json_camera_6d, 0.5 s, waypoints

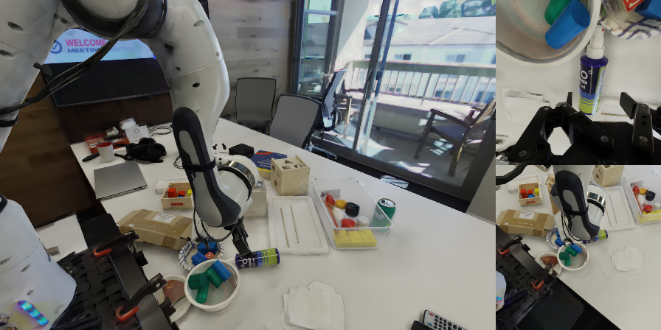R -3 250 746, 36 80 48, -16 -45 88, 74. Camera 655, -2 -89 -46
{"arm": {"position": [-0.003, 0.250, 0.746], "rotation": [-0.920, 0.390, 0.031, -0.161, -0.449, 0.879], "gripper": 0.074}}

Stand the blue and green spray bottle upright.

{"arm": {"position": [-0.009, 0.272, 0.764], "rotation": [-0.912, 0.410, 0.002, -0.151, -0.341, 0.928], "gripper": 0.073}}
